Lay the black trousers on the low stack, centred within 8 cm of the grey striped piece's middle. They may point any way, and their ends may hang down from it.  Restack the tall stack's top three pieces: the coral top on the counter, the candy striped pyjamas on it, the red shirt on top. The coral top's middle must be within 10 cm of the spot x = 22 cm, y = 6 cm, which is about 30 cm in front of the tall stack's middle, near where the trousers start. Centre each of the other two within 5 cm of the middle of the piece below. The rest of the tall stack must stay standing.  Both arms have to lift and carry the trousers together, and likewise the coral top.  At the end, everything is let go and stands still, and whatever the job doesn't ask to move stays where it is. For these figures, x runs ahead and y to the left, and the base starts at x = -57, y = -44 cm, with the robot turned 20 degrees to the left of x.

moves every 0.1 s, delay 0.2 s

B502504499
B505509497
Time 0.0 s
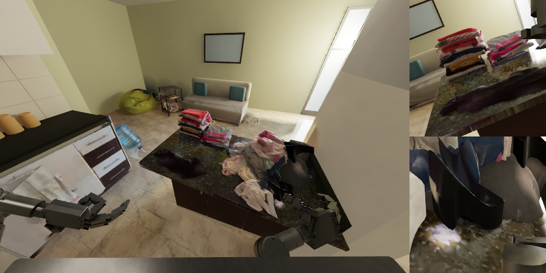C533 R605633326499539592405471511124e586630234 L391628330498534594600501501129e355615253 E500534

B507513495
B509516495
B510517494
B510517494
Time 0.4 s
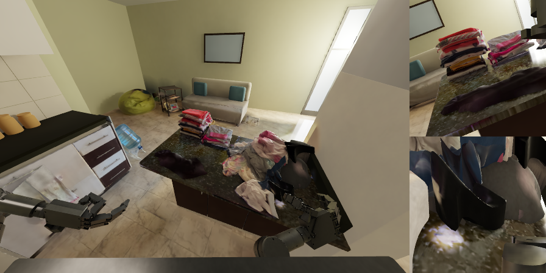C534 R603640324498539592405471510124e585637231 L389635324497534594600501503127e354622246 E500534

B510518494
B510518493
B510518493
B510518493
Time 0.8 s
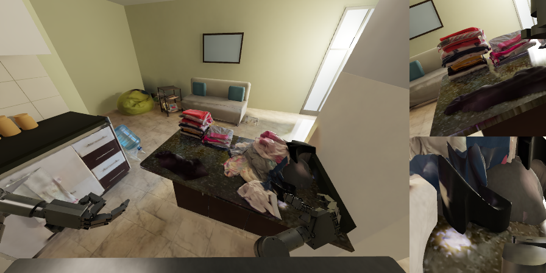C534 R608635328498539592405471510124e590632235 L394630329497534594600501502127e359617252 E500534

B510517493
B510517493
B510517494
B510518494
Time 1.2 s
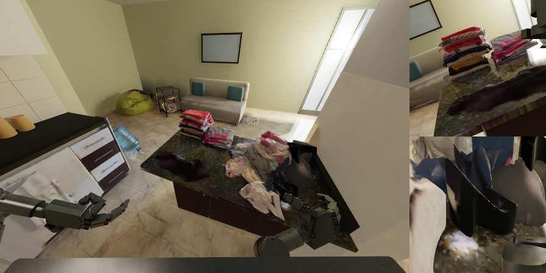C534 R605638327498539592405471510124e587635234 L391633328497534594600501503127e356619250 E500534

B510518494
B510518494
B510518493
B510517493
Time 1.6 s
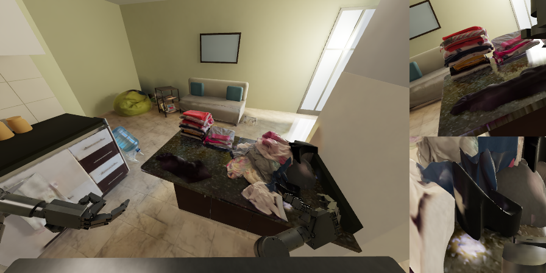C534 R605635327498539592405471510124e587632234 L391630328497534594600501503127e356617250 E500534

B510517493
B510517493
B510518494
B510518494
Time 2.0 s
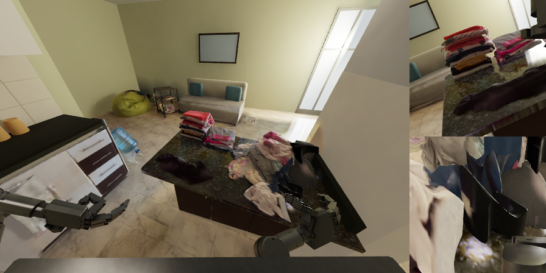C534 R602638329498539592405471510124e584635236 L388633330497534594600501502127e352620253 E500534

B510518494
B510518493
B510518493
B510518493
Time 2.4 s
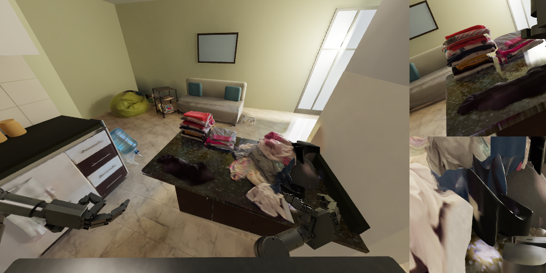C534 R603638329498539592405471510124e585635236 L389633330497534594600501502127e354619252 E500534

B510518493
B510517494
B510517494
B510517493
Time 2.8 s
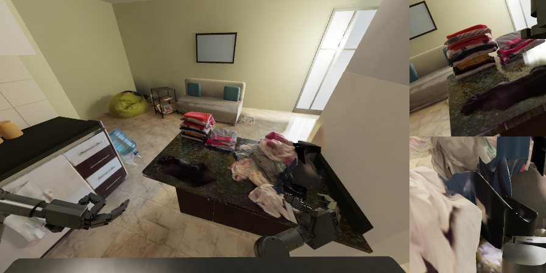C534 R606638327498539592405471510124e589635234 L392633327497534594600501503127e357620249 E500534

B510518493
B510518493
B510518493
B510518494
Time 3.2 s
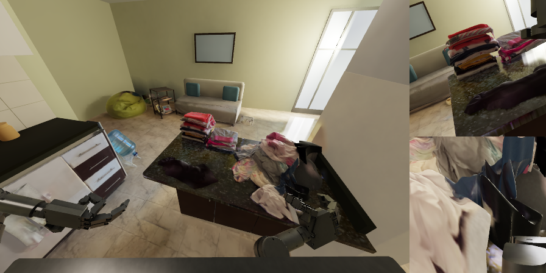C534 R607636329498539592405471510124e589633236 L393631329497534594600501503127e358618251 E500534

B510518494
B510518494
B510517493
B510517493
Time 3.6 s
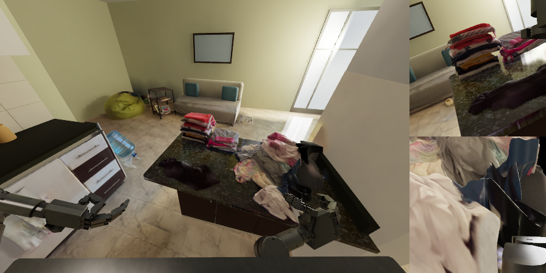C534 R607638327498539592405471510124e589635234 L394633329498534594600501502127e358620251 E500534

B510517493
B510518493
B510518494
B510518494
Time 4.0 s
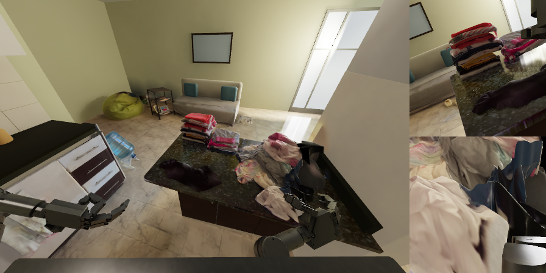C534 R606640333498539592405471510124e588637240 L392635333497534594600501503127e357622256 E500534

B510518494
B510518493
B510518493
B510518493
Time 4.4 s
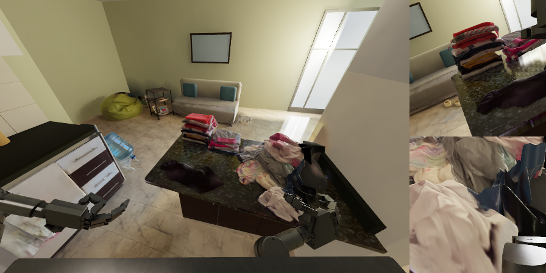C534 R606637328498539592405471510124e588634235 L393632330498534594600501502127e357619253 E500534

B510518493
B510517494
B510517494
B510517494
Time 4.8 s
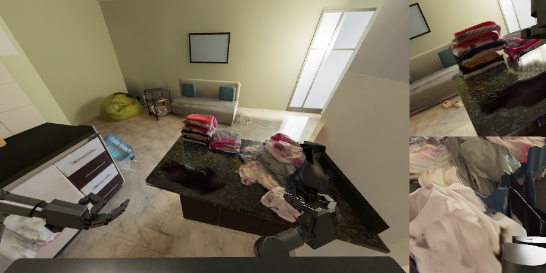C534 R603637327499539592405471511124e584634235 L389632331499534594600501501127e353619254 E500534

B510518493
B510518493
B510518493
B510518493
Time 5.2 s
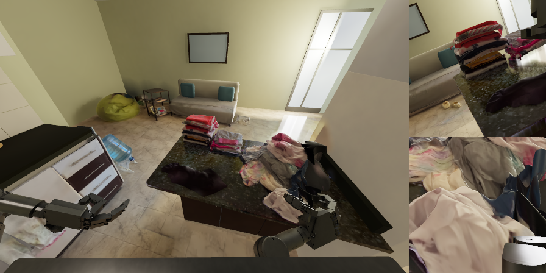C534 R605635324498539592405471510124e587633231 L391630326498534594600501502127e356617249 E500534

B510518493
B510518494
B510518494
B510518494
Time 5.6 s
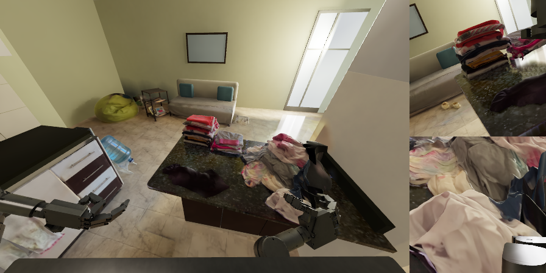C534 R603636327498539592405471510124e585633234 L389631329498534594600501502127e353618251 E500534

B510518493
B510517493
B510517493
B510517493
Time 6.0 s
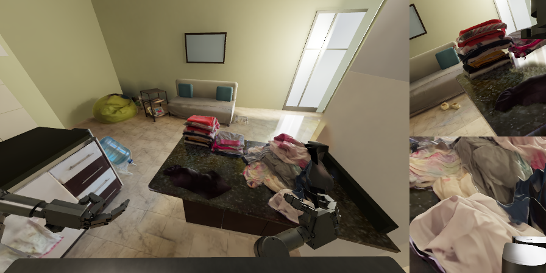C534 R604635326499539592405471511124e586632233 L390630329498534594600501502127e355617251 E500534

B510518494
B510518494
B510518494
B510518493
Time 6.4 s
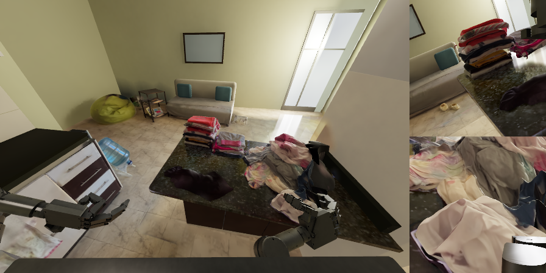C534 R608638332497539592405471509124e591635238 L394633330496534594600501504127e360620252 E500534

B510518493
B510518493
B510518493
B510518493
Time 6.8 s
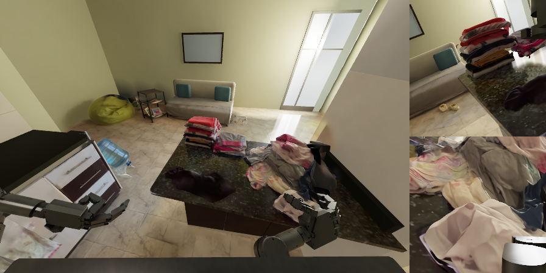C534 R606640329497539592405471509124e590637236 L392635327496534594600501504127e358622249 E500534

B510518494
B510518494
B510518494
B509518493
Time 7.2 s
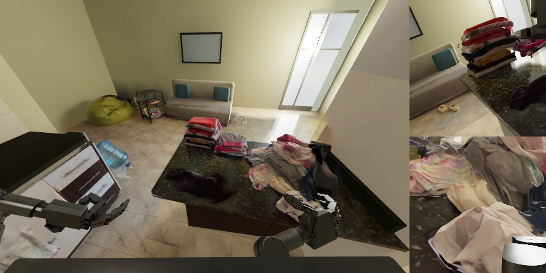C534 R603640327498539592405471510124e585637235 L389635329498534594600501502127e353622252 E500534

B509518493
B509517493
B510517493
B510517494
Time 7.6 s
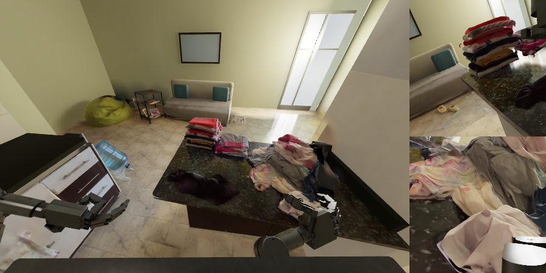C534 R606638327499539592405471511124e588636234 L393633329498534594600501502127e357620252 E500534

B510518494
B510518493
B510518494
B510518493
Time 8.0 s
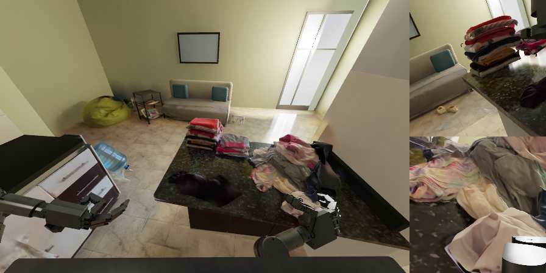C534 R602640328498539592405471510124e585637235 L388635328497534594600501503127e353622251 E500534

B510518493
B510518493
B510518494
B510518494
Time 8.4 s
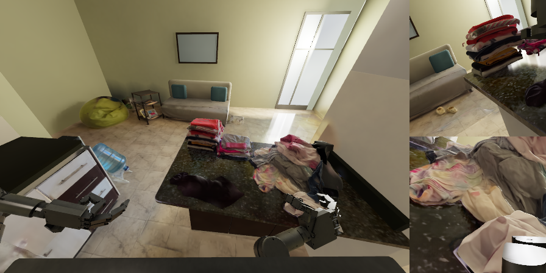C534 R603639330497539592405471509124e586636237 L390634330497534594600501503127e355620252 E500534

B510518493
B510518493
B510518493
B510518493
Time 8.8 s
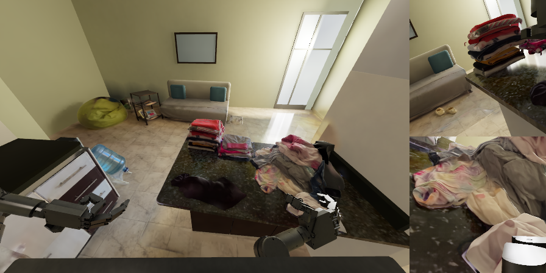C534 R606637328498539592405471510124e588634235 L392632329497534594600501502127e357619251 E500534

B509518494
B509518494
B509518494
B510518493
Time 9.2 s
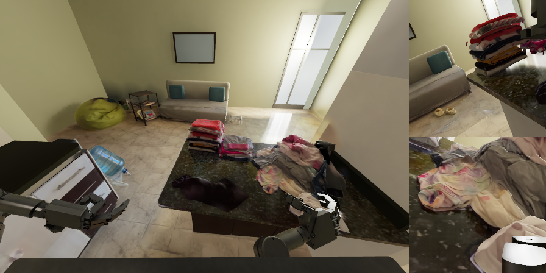C534 R606638328498539592405471510124e588635236 L392633329497534594600501503127e357619252 E500534

B510518493
B510518493
B510518494
B507513495
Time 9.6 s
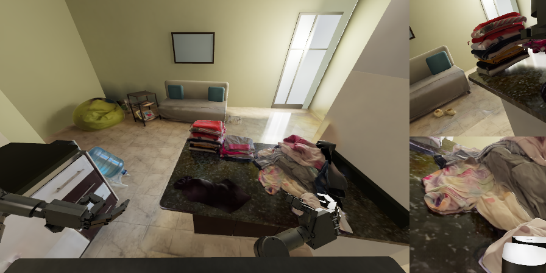C534 R603638328498539592405471510124e585636235 L390633330498534594600501502127e354620252 E500534

B505509497
B503505499
hold
hold
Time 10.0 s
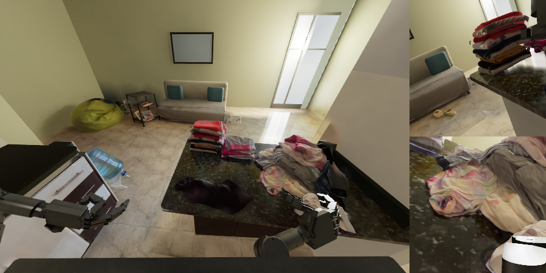C533 R608637332499539592405471511124e589635240 L394632335498534594600501502127e358619258 E500534

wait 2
L501500501e501501500
L506502505499498497500e504503499
L512505511499495494500e508506498
L518507516498493491500e513509497
L524509519497491488500e517511497
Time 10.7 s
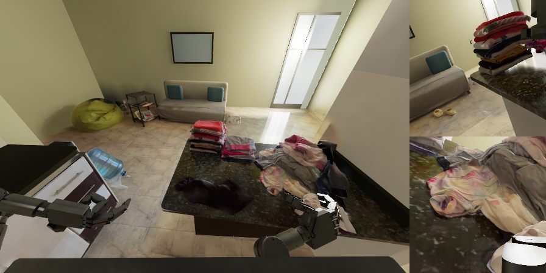C533 R608637332499539592405471511124e589635240 L396633336497535594600499504127e360620257 E500534

L529511523496489486500e521513497
L533513525494488485500e524513497
L536514526493487484500e527513497
L539515526492486483500e529513496
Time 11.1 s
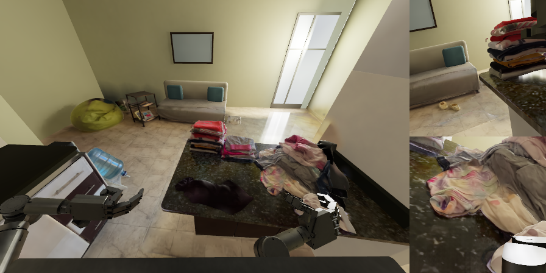C533 R608637332499539592405471511124e589635240 L407638345490541591596482519127e367625256 E500534

L544516526490486482500e532512497
L547517524488486482500e533510497
L550517521487486483500e534509497
L553517518486487484500e535507497
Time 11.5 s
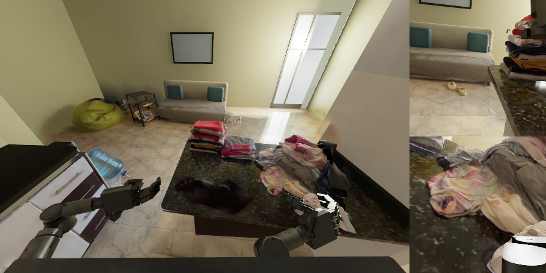C533 R608637332499539592405471511123e589635240 L424645356485556581583463542127e380630255 E500534

L554516515486488484500e535505498
L555515511485489485500e535503498
L556514506485491487500e533502498
L555511502486492489500e531500498
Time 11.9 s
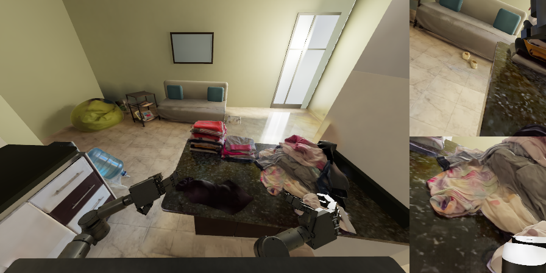C533 R608637332499539592405471511123e589635240 L443651363486573567565456562127e393632254 E500534

L553508499486493490500e529499498
L550505496487494491500e526498499
L545503495489495492500e523497499
L538502494490496494500e520497499
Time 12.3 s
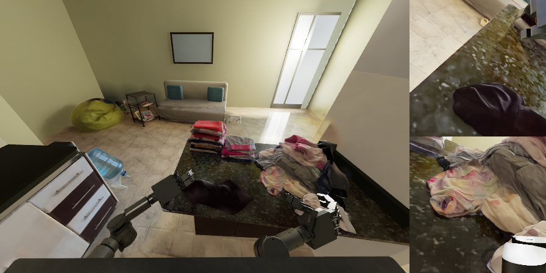C533 R608637332499539592405471511123e589635240 L469657364493589545548464580127e407632253 E500534

L531500494492498496500e516497500
L522499495495499497500e511498500
L513499497497499498500e506499500
L505500499e502499500
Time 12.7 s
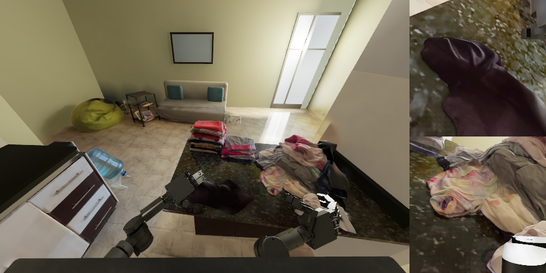C533 R608637332499539592405471511123e589635240 L484658361499595532541471587127e414631253 E500534

hold
hold
hold
hold
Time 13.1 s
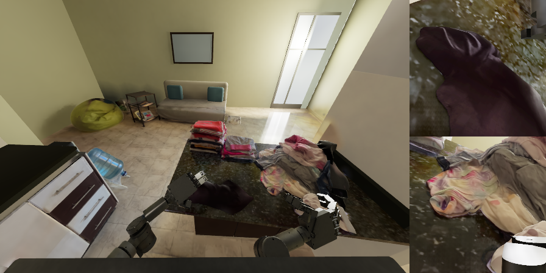C533 R608637332499539592405471511123e589635240 L486658361500595530540473587127e416631253 E500534

R498501502499499500500e500500501
R492504508496496499500e501500502
R484508515491492498500e501500504
R476512521487488497500e502501505
R469514525485484495500e503501507
R461516527482480492500e504501508
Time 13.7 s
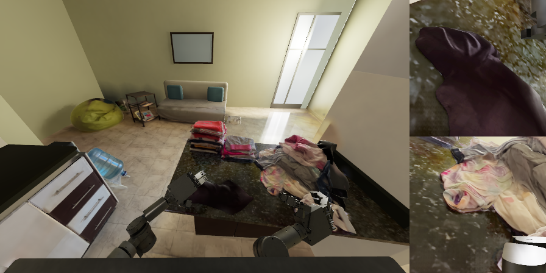C533 R603640337492548587403475506123e590635241 L486658361500595530540472587127e416631253 E500534

R455518526481478490500e504501510
R449518525481476488500e504500512
R446517521481474485500e504500512
R443516517482472483500e505500512
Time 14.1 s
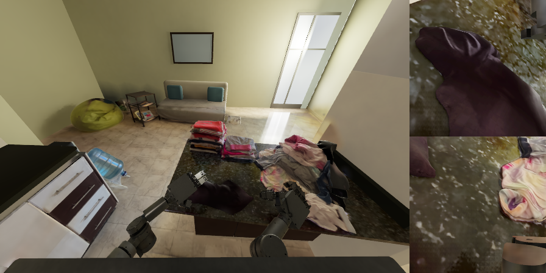C533 R589647346478569569402484485123e591635244 L486658361500595530540472587127e416631253 E500534

R444514512485472481500e504500512
R444512508487472479500e504499513
R445510504490472479500e504499513
R449507501493473480500e505499511
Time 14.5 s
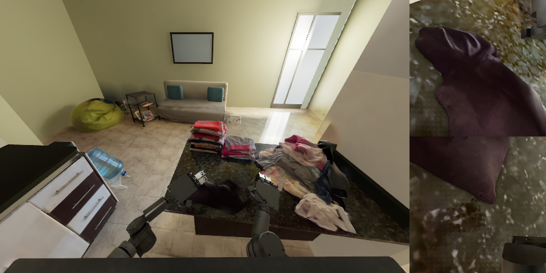C533 R562655354480592534417502445123e593635250 L486658361500595530540472587127e416631253 E500534

R452505498495474480500e505499511
R457504496498476481500e504499510
R462502495500478483500e504499509
R468501494500481485500e504499508
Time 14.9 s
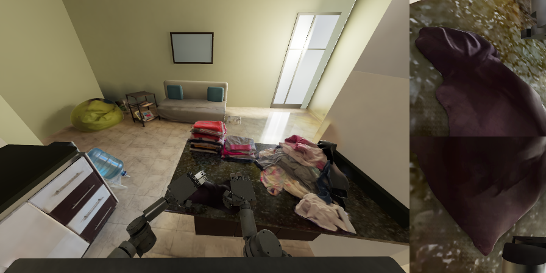C533 R540658354501598520448517416123e595635255 L486658361500595530540472587127e416631253 E500534

R474500494501485489500e502499507
R481500496501489493500e502499505
R490500498501494496500e501499503
R496500499e500500501
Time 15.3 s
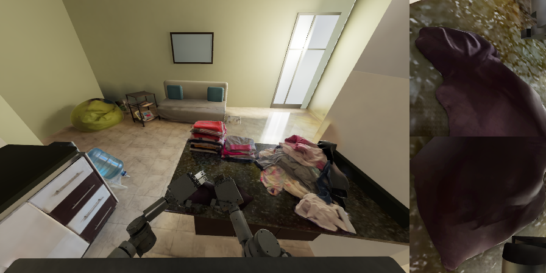C533 R528658351515596523476526406123e596634258 L486658361500595530540472587127e416631253 E500534

hold
hold
hold
hold
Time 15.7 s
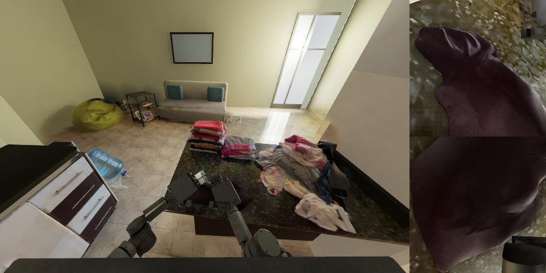C533 R526658351516596524480527406123e596634258 L486658361500595530540472587127e416631253 E500534

R501504499500500500460 L501504500500500500460
R501508499500500500460 L501508499500500500460
R501509499500500500486e492502483 L501508498500500500482
R501509499500500500479e489502478 L501509499500499500475
R500509498499500500509 L501509499500499500514
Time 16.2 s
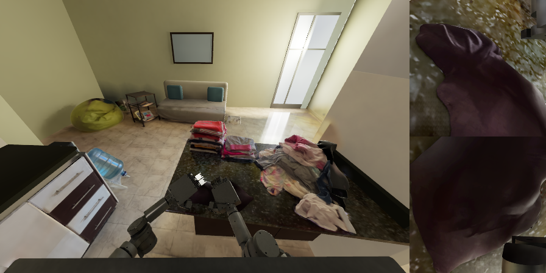C533 R526660351517595525481528406066e596634257 L486660361499595530540472587067e417631253 E500534

R501508499 L502508499
R502508499e493500486 L502509499
R501509499e490500482 L501509499
R500510498 L501508499
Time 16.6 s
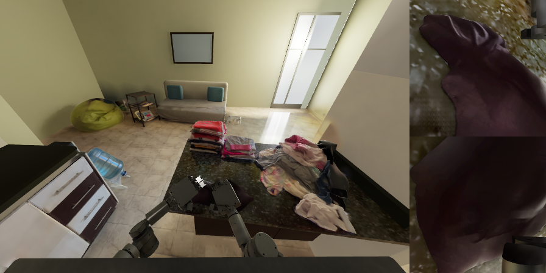C533 R527663351517596524481527406057e594635253 L487663360499595530540472588058e419631252 E500534

R501508499 L501508499
R501508499 L501508499
R501509499e494499490 L501509499
R502509499e493499489 L502508499
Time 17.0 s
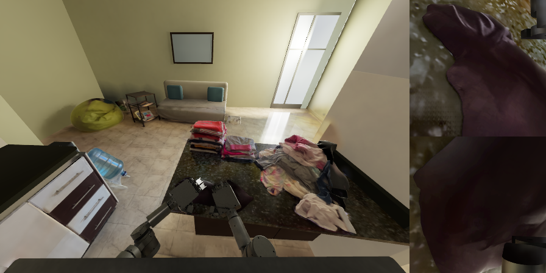C533 R527667350517596524481527406057e592635248 L487668360499595530540472588059e421630253 E500534

R501509498 L502509499
R501508499 L501508499
R501506500 L501505499
R500504500 L500503500
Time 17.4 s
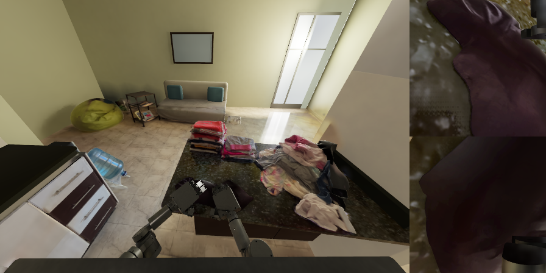C533 R527671349517596524481527406057e590635245 L488672359499595530540473588059e422630253 E500534

R500503500e495499494 L500502500
R500502500e494499493 L500503500
R499503499 L500503500
R500503500 L500502501
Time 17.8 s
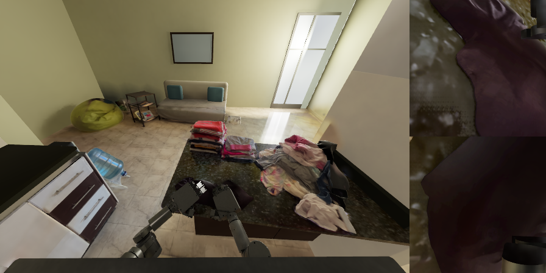C533 R528673350517595524481527406057e589635245 L488673359499595530540473588059e423630254 E500534

R500503500 L500503500
R500503500 L500503500
R500503500 L500503500
R500503500 L500503500
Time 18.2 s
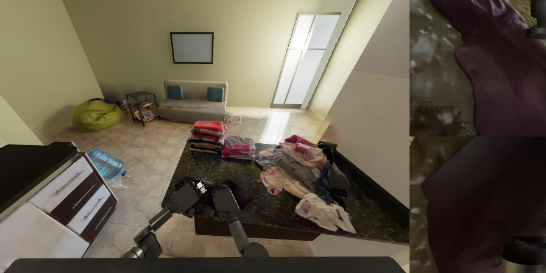C533 R528674350517595525481528406057e589635244 L488674359500595531540472587058e423629254 E500534

R500503500e496499496 L499503500
R500500500 L500500500
R500500500 L500500500
hold
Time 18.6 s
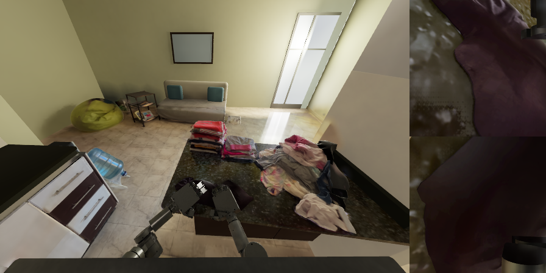C533 R527674350517595525480528406056e588634244 L488674359501595531539472587056e424629255 E500534

hold
R501498500 L500498500
R502495501500499500500 L501496501500499500500
R502499501500499500491 L500499501500499500490
R502504501500499500490 L500502501500500500490
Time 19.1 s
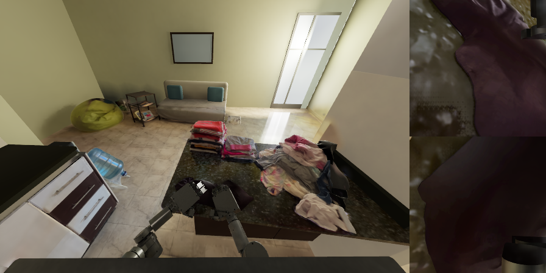C533 R528674350517595525481528406056e588634244 L488674360500595531539472588057e424629255 E500534

R501505502500500500489 L501504502500500500493
R501504502500500500491 L501504502500500500491
R501503502500500500491 L500503502500500500490
R500503501500500500490 L500502502500500500491
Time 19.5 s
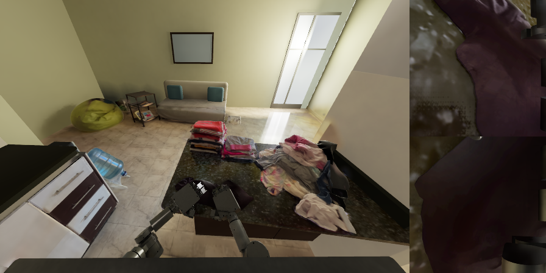C533 R528675351516595525482528406035e589635244 L488675360499595531539472588035e424629255 E500534

R500503500500500500491 L500502501500500500489
R501503500500500500490 L500503500500500500491
R501503500500500500488 L500503500500500500489
R500503500500500500492 L500503500500500500490
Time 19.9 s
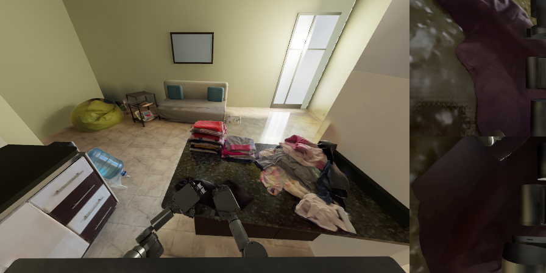C533 R528676351516595525482528406016e589634245 L489676360499595531539472588013e425629256 E500534

R500503500 L500502500
R501503500 L500501500
R500501499
Re497499496
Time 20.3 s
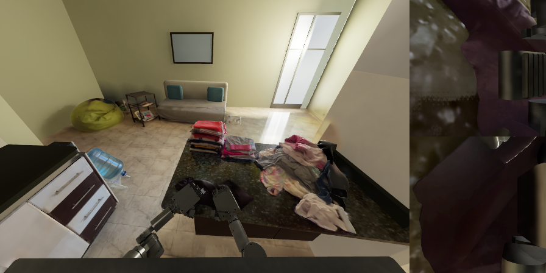C533 R528676351516595525482528406000e589634246 L489677360500595531539472588000e425628257 E500534

L500501500
hold
R501492501 L500492501
R501484502 L500484502
